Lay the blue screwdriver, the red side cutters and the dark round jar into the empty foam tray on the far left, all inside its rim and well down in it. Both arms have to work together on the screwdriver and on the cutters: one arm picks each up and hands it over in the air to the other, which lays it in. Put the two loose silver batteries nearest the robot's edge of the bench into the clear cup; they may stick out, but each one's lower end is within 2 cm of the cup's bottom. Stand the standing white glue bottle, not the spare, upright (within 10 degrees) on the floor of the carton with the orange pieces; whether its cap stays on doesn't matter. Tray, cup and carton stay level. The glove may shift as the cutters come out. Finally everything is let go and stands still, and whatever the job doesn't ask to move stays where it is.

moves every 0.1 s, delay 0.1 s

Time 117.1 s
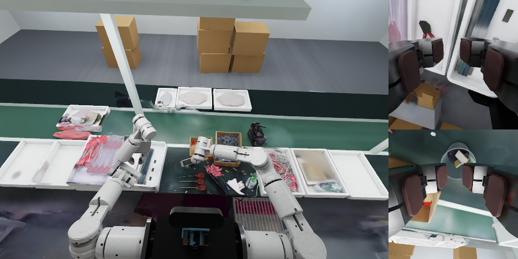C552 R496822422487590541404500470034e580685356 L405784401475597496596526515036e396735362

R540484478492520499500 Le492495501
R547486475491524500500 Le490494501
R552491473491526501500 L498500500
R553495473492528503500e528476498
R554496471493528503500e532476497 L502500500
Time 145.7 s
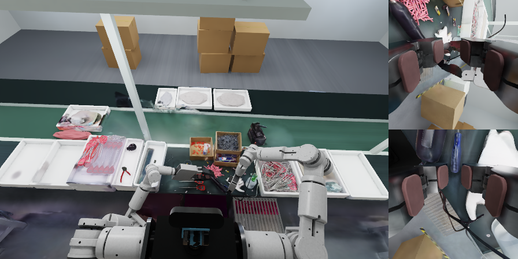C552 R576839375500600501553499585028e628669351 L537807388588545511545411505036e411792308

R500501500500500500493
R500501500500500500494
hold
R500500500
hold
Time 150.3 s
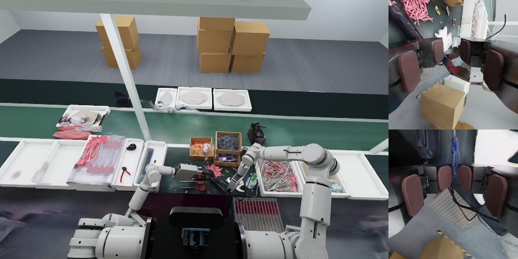C552 R577832373500600500571500570018e630663348 L537807388588545511545411505036e411792308

R500496500
hold
hold
hold
R499499501500502500500
R498499502500504500500
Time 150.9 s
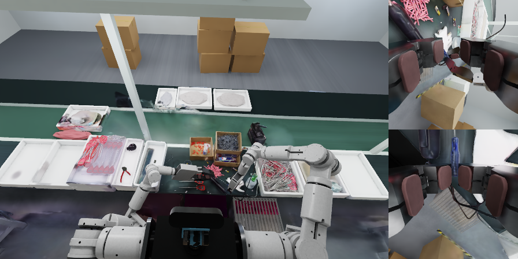C552 R577830373500600500571500570018e630662347 L537807388588545511545411505036e410792308

R497497504500507500500 Le485499507
R496495505500511500500 Le481498508
R494493507500515499500 L504505500
R493492509500517499500 L512504502
R492492510501518500500 L522509504
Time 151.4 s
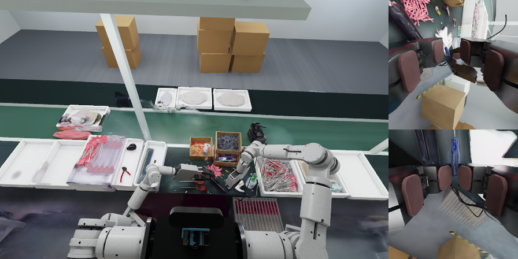C552 R575827375500600500584500554018e627660347 L539807388588546511545411505036e408792310

R492491510501520500500 L530515505e499495513
R492491509500519500500 L534516506e498494516
R492492509500517500500 L534518506
R494493507500515500500 L530516505
R495494506500512500500 L526514503e500493514
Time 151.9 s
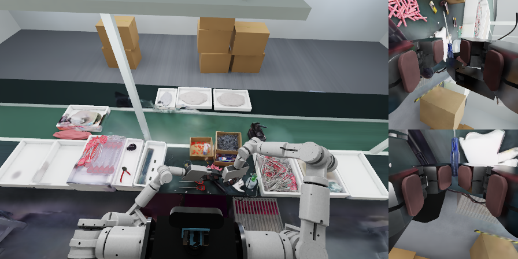C552 R570822380500600500598500520018e622657346 L557816391588546511545411505036e414790314

R497496505500508500500 L520511503e493493516
R498498503500505500500 L513510503
L508507503
L505505501e489495512
L501502501e486496512
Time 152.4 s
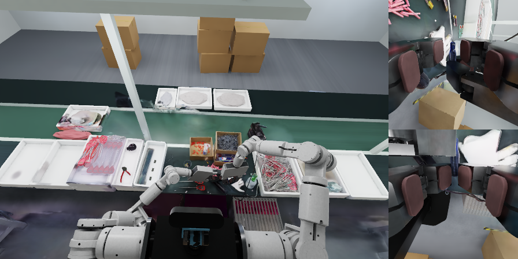C552 R569821381500600500599500512018e620656346 L565819391589545510545411505036e416788317

L497504501
L498502502
L498502501
L498502501
L498501501
hold
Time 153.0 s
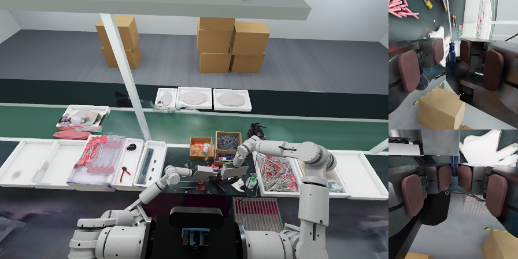C552 R569821381500600500599500511018e620656346 L565820392588545511545411505036e413787320

hold
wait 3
L501501499
L503501499
L506502498e496496507
L508503498e495495509
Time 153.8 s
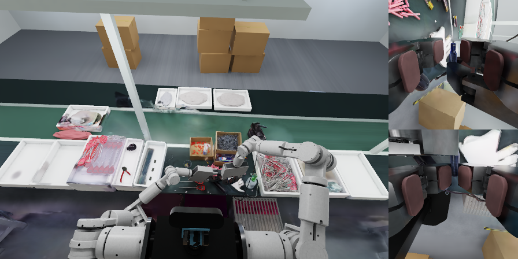C552 R569821381500600500599500511018e620656346 L566820391589545511545411505036e413787320

L508506499
L510505500
L508504499
L505502500e497496507
L502501500e495496508
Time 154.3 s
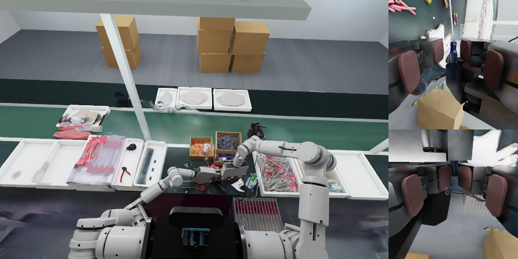C552 R569821381500600500599500511018e620656346 L570822391589545511545411506036e413785322

hold
L500500500500500500488
L500500500500500500488
hold
hold
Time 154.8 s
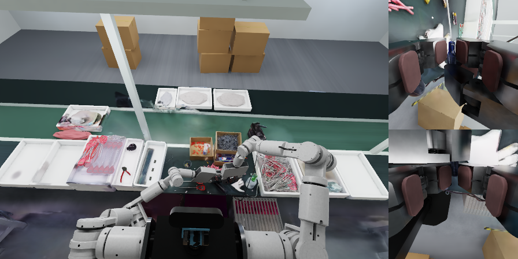C552 R569821381499600500599501511018e620656346 L570822391588545511545411505022e412785324

L500500500500500500496
L500500500500500500495e496497505
Le496497505
hold
hold
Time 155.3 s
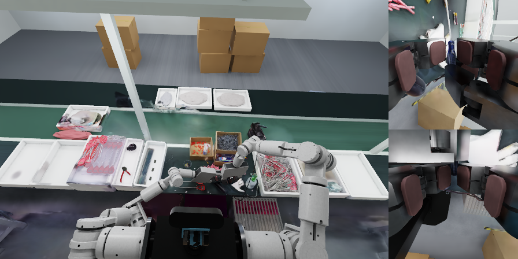C552 R569821381500600500599500511018e620656346 L570823391588546511545411505017e411784325

L500500500500500500505
hold
hold
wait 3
L500500501
L500499502
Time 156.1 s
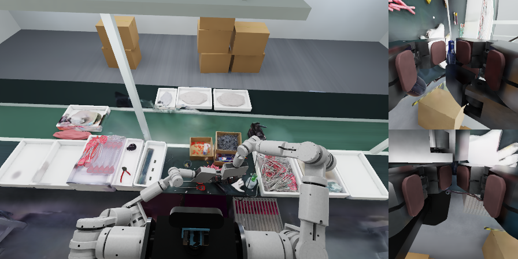C552 R569821381500600500599500511018e620656346 L570823391588546511545411506017e411784325

L500499502
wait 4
R500499499
R500500497
R501500497
R501500497
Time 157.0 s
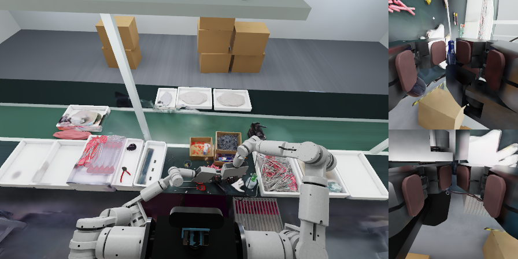C552 R569821381500600500599500511018e620656346 L570823391588546510545411505017e411784325

R500500498
hold
hold
hold
R500500499500500500518
R500499499500500500518
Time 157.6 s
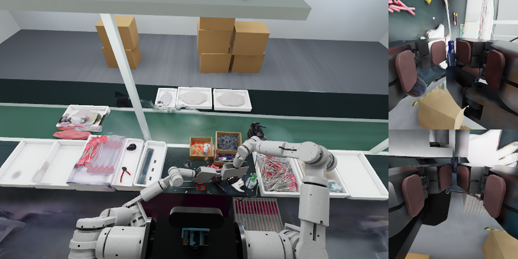C552 R569821381500600500599500511025e620656345 L570823391588546510545411505017e411784325

R500499500500500500505
R500501500
R501499499
R500496498
R500492496
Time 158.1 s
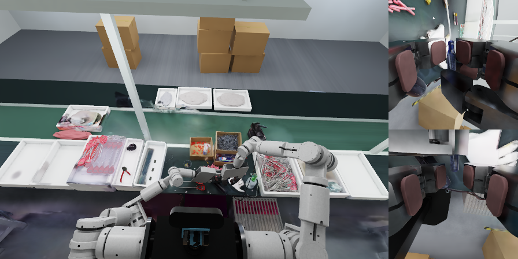C552 R569821380500600500599500511037e621655345 L570823391588546510545411505017e411784325

R501490494
R505485491
R507481488
R508481489
R508483490
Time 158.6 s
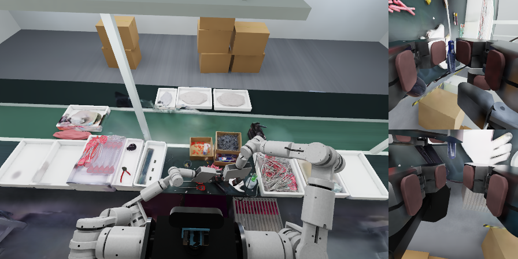C552 R572813375500600500599500511037e624649340 L570823391588546510545411505017e411784325

R506488493
R505491495
R502496497
hold
hold
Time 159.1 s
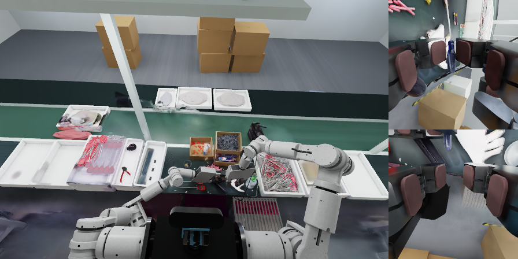C552 R574809372500600500599500511037e627645336 L570823391588546510545411505017e411784325

hold
L498498500
L495496499
L490490499
L485485498
L481483498
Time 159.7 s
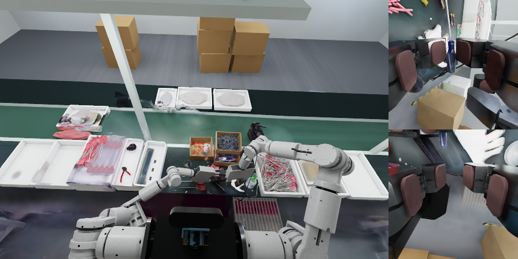C552 R574809372500600500599500511037e627645336 L567818391589545511545411505017e407783326

L479482498
L471483498500501504500
L464484499500501506500
L456485501500501508500e480490512
L451486501499501510500e480486517
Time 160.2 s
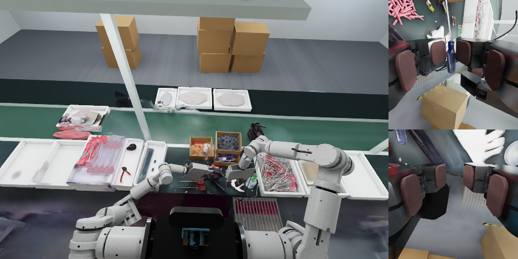C552 R574809372500600500599500511037e627645336 L552810390585551509551414505017e398781329

L448486501499502511500
L446486501500502512500
L446486502500501512500
L446486502500501512500
L447486502500502511500
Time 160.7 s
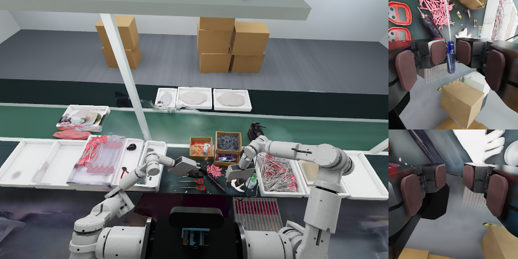C552 R574809372500600500599500511037e627645336 L523804390572569506569428506017e386770340

L447486502500502511500
L446487503499501512500
L446487503499501512500
L447487506500501511500
L447489508500501511500
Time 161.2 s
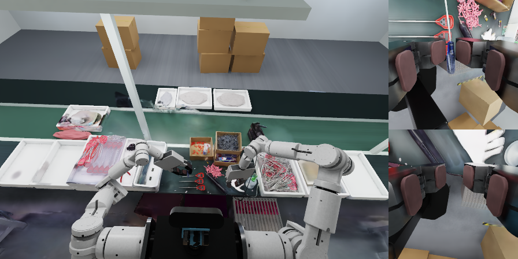C552 R574809372500600500599500511037e627645336 L494798390555583502583445504017e376753350

L447491511500502510500
L447492513500502510500
L446493513500501510500
L447493513500501510500
L447493513500501510500
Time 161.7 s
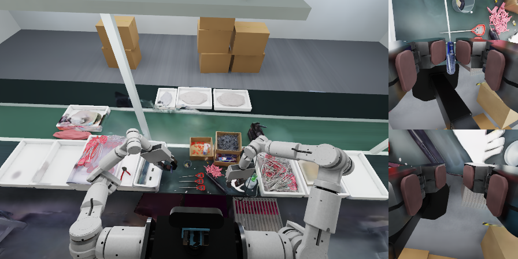C552 R574809372500600500599500511037e627645336 L465794396538593500593462501017e369738355

L447493513500501510500
L446494513500501510500
L447493513500502510500e498485503
L447497513500501510500e500490502
L448500513500501510500
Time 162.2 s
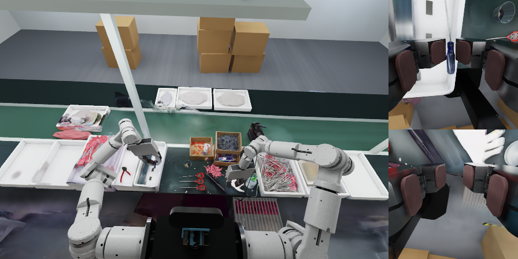C552 R574809372500600500599500511037e627645336 L435792404519598500598481498017e364728357

L446505514500501509500
L446508517500500509500
L444511516499499509500e498501499
L444512517500499509500e499504498
L449515515500499508500
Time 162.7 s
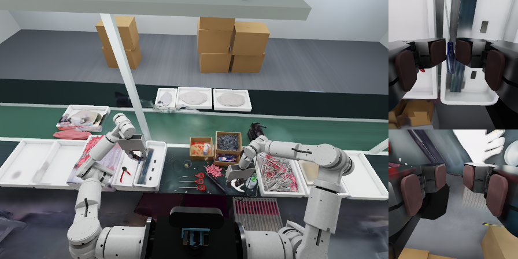C552 R574809372500600500599500511037e627645336 L402796414499600500600501498017e361725356

L450516514499500508500
L459522510500500506500
L469527506500499504500e496515494
L479529502e499519494
L490530500
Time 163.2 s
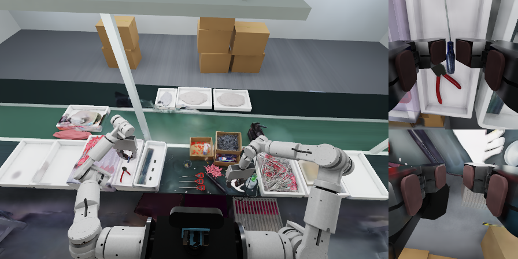C552 R574809372500600500599500511037e627645336 L383808420489599500599511498017e358728353

L495524499
L497517498
L498510499
L499505499
L500502500
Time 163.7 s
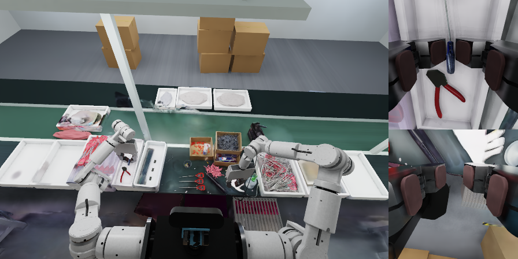C552 R574809372500600500599500511037e627645336 L381816420490599500599510498017e357733351

hold
hold
hold
L500500500500500500519
L500500500500500500519
hold
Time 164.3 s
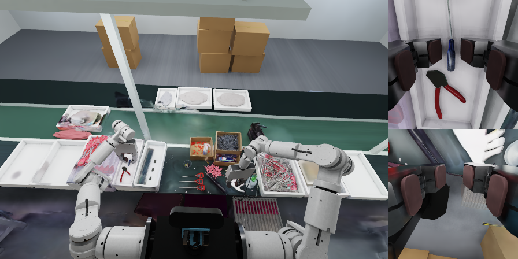C552 R574809372500600500599500511037e627645336 L381816420490599500599510498034e357733351

L500500500
L500496500
L501492500
L504483500
L505474500
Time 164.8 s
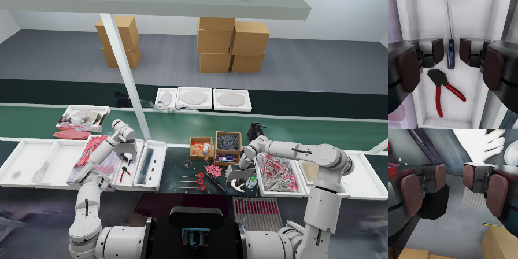C552 R574809372500600500599500511037e627645336 L381814420490599500599510498035e358732352

L513465501
L520459500
L530458496501501498500
L536459491501501496500e521494511
L536467486500500495500e520502508
